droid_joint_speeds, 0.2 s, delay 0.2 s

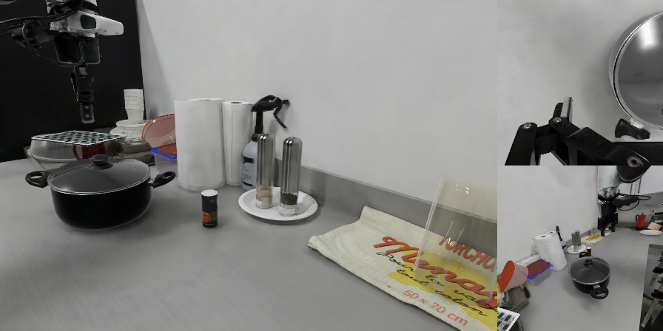R joints 2 -3 9 -135 -3 131 30, 482 90 280, -3 -3 -100, 27 96 -4, 88. Camera 268 -605 399, 67 68 -31, 71 -70 2

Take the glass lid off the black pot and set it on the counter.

[0.11, 0.28, 0.08, 0.18, -0.09, 0.13, 0.35, 0.00]
